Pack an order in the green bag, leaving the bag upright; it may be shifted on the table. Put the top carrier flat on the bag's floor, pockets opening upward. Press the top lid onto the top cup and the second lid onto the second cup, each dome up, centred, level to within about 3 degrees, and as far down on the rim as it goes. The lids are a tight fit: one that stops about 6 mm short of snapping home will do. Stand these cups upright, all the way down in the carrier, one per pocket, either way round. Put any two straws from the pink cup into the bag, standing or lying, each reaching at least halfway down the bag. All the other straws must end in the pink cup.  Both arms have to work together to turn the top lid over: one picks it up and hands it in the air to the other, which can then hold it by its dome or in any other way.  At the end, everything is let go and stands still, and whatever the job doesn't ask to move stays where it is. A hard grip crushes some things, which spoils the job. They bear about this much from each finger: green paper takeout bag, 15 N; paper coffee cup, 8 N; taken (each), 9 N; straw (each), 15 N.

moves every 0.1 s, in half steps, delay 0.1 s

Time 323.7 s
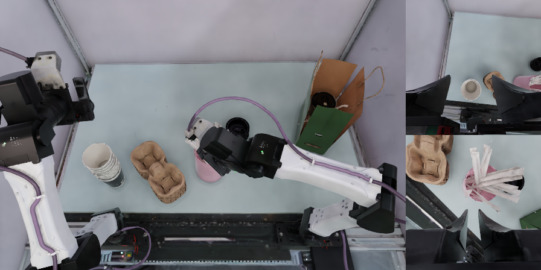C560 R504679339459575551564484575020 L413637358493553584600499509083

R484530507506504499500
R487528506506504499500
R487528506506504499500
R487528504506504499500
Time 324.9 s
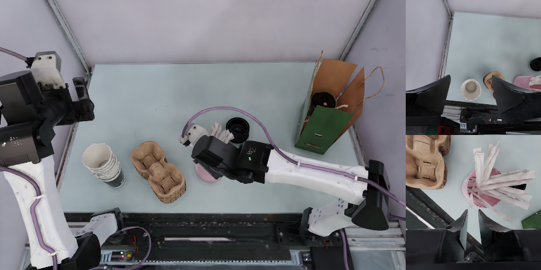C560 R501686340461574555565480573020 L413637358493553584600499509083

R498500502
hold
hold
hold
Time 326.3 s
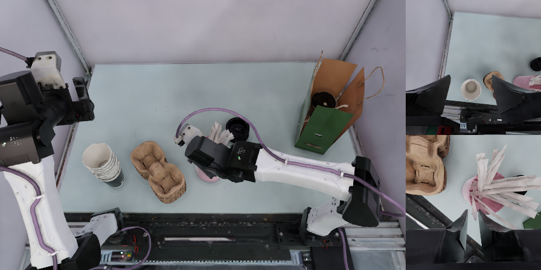C560 R497689342464575555566479572020 L413637358493553584600499509083

R485480515
R489478512501496504500
R494476511501496506495
R494476509501496506495
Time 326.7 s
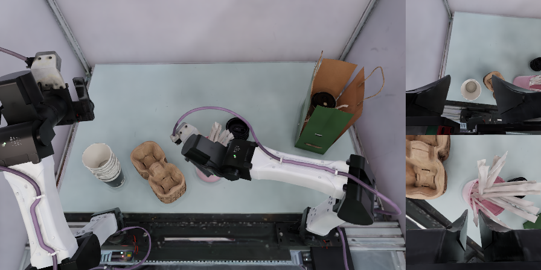C560 R496689343464575556566479572020 L413637358493553584600499509083

R494476509501496506493
R493478507501496506493
R493482503501496504494
R496488499502498502495
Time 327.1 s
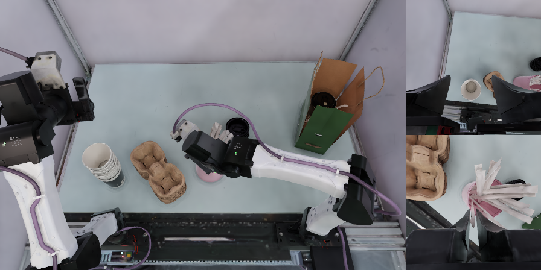C560 R495687345462574556566479572010 L413637358493553584600499509083

R500494498
R500496498
hold
hold
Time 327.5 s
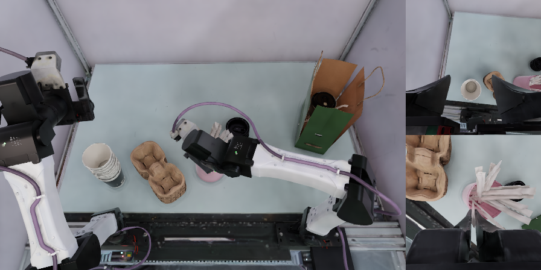C560 R495686345462574555566480573005 L413637358493553584600499509083

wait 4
R504498501
R504498501
hold
hold
hold
R502504500
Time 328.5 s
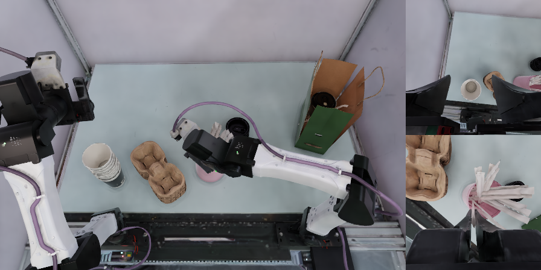C560 R495686345461573556566480572005 L413637358493553584600499509083

R502504500
R502504500
R502504500
R502504500
R500484498
R497464495
R496444491
R494432489
R500436482497500495500
R503440476497500493500
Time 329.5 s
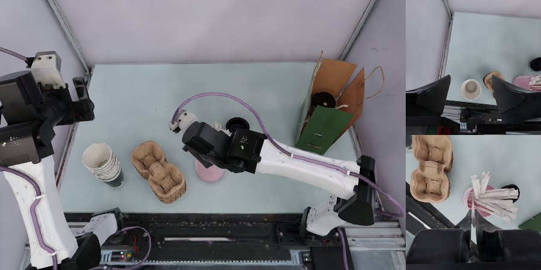C560 R493674345458570558567481572005 L413637358493553584600499509083

R507440473498500491500
R510438471498500491500
R516434469501500496500
R523430466504500499500
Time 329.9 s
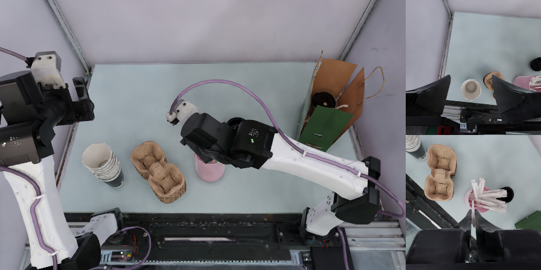C560 R493660342455567559568483572005 L413637358493553584600499509083

R532430461505502503500
R540418461506502509500
R555406468504506519500
R571396473503508527500
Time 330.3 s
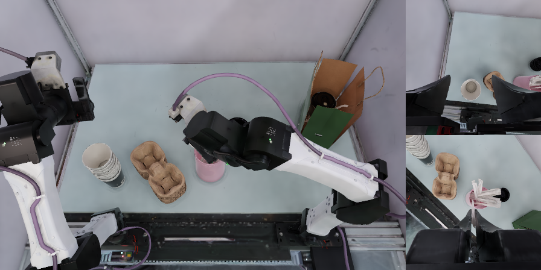C560 R495648337451563561568483571005 L413637358493553584600499509083

R581394481500510533500
R585398484499510535500
R586428499499512526500
R585458515501514516500
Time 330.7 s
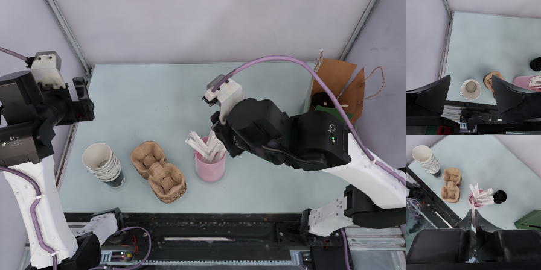C560 R506630334443551564573496568005 L413637358493553584600499509083

R586480527502514509500
R553500519500508502500
R547508520500506498500
R544510523503502496500
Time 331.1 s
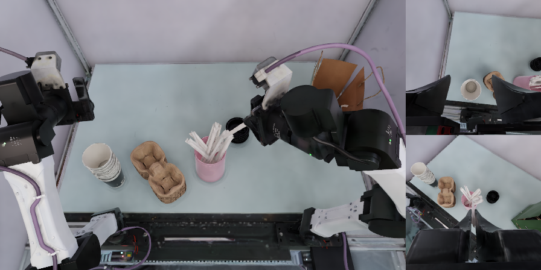C560 R521622337445543572580502560005 L413637358493553584600499509083

R556512536505506497500
R542506527
R537492530505500503500
R531488537507498504500
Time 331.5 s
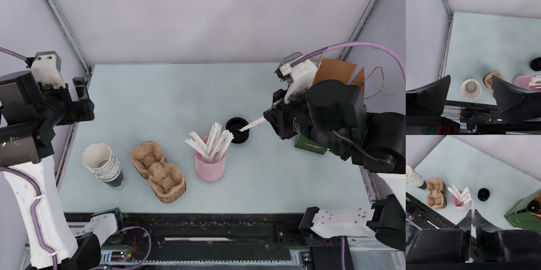C560 R533623342452542577585501553005 L413637358493553584600499509083

R538494554506504501500
R520500543
R511496545504496499500
R510494555504496501500
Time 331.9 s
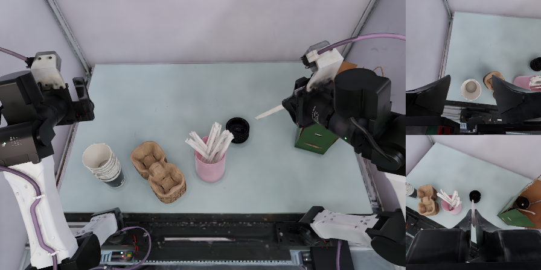C560 R544621349459539583590501544005 L413637358493553584600499509083

R522494574504502501500
R512496564
R503494566504496499500
R502494574502496498500
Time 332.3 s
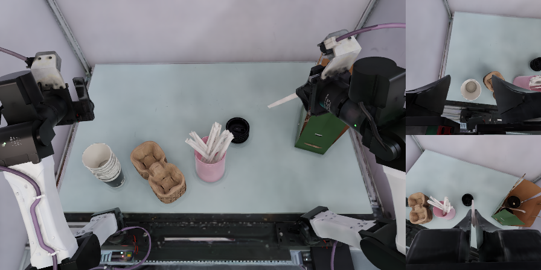C560 R552620356467537587594501535005 L413637358493553584600499509083

R515490589504502499500
R514486574
R514482572508502502500
R516478573508502502500
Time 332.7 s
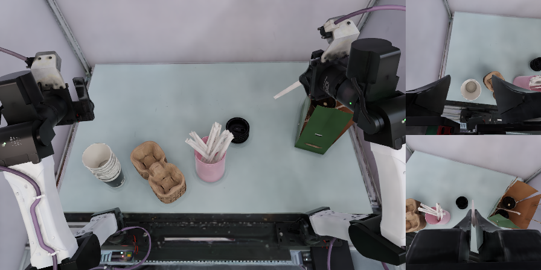C560 R556622367473540588596501529005 L413637358493553584600499509083

R528468583512508502500
R522476574510504502500
R519484577506504501500
R523484578506506499500
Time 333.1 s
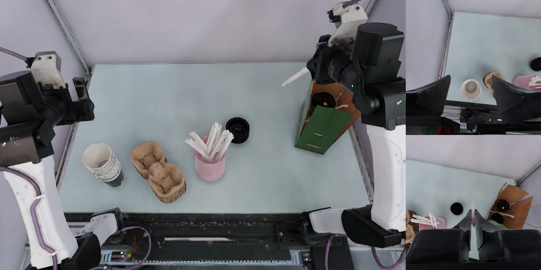C560 R562620376480538590598501521005 L413637358493553584600499509083

R534476588508510500500
R526484574506506499500
R530488577506508499500
R531488580506508499500
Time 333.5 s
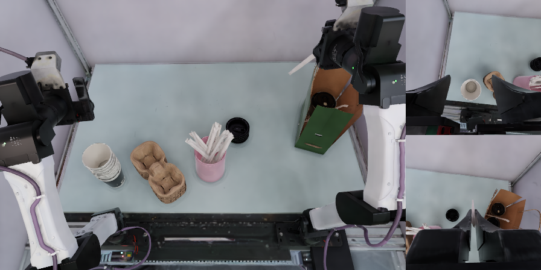C560 R568618385487537592599501513005 L413637358493553584600499509083

R538482585508512500500
R534484576506510499500
R531492571504510499500
R527492560504508501500
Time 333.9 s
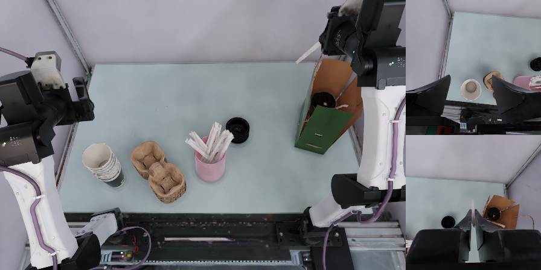C560 R573616395494536593600501507005 L413637358493553584600499509083

R526494552504508501500
R524500545502508500500
R519506540500506500500
R515506538500504502500
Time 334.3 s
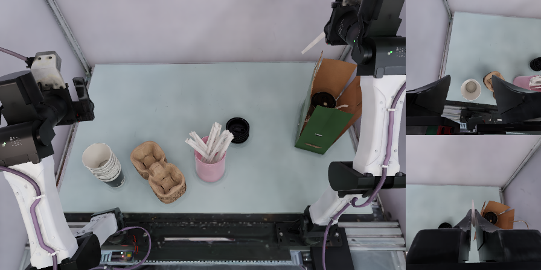C560 R577614401498533594600500502005 L413637358493553584600499509083

R514506533498504502500
R514508531
R513514529496504501500
R511520529493504503500
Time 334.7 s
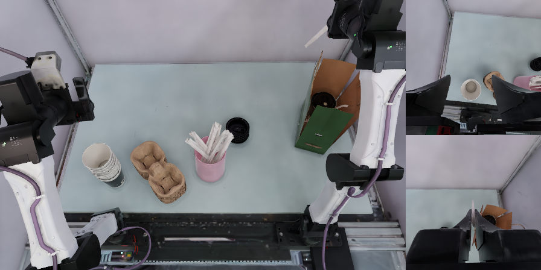C560 R579612405501531595600500499005 L413637358493553584600499509083

R510522522493504503500
R506518520495502503500
R505520515493500503500
R503518515
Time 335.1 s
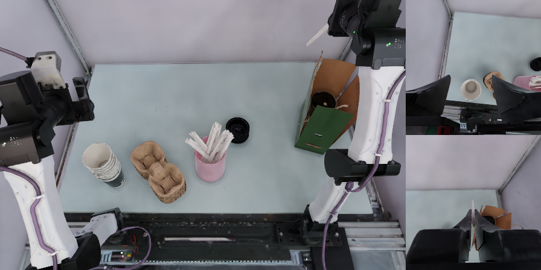C560 R580613406503531595600500497005 L413637358493553584600499509083

R501518515
R501520515
R500520512
R498514510
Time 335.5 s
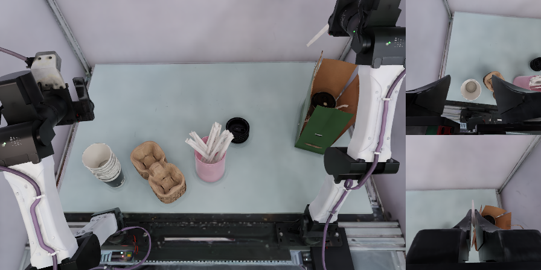C560 R581614407503532595600500496005 L413637358493553584600499509083

R497508505
R495504503
R496500499
R496496497
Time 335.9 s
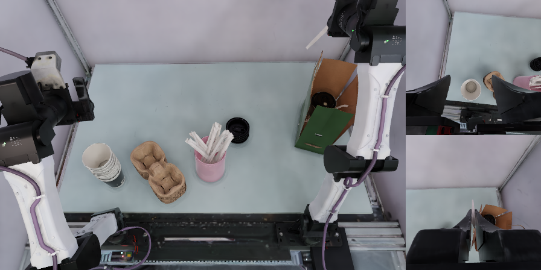C560 R581616408503534594600501497005 L413637358493553584600499509083

R498496498
R498496498
R500496498
R500494498
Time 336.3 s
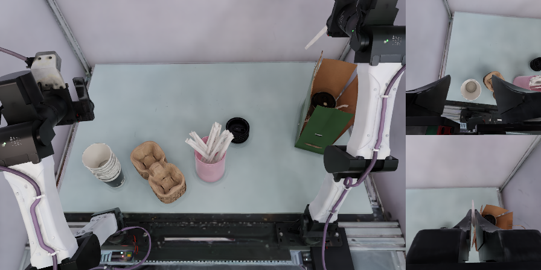C560 R580616408502535594600501497005 L413637358493553584600499509083

R500494498
R500494498
R500494498
R528494483504514499500
R555496468504528499500
R556492464506530499500
R570472455513538498500
